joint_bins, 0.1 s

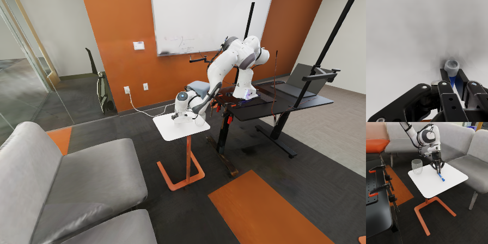R joints 44 67 -35 -96 12 142 109, 604 22 20, -6 -47 -88, 99 -12 0, 15. Camera 884 961 691, -26 -78 -57, -95 32 0

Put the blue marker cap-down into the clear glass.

129 127 128 127 128 128 128 1
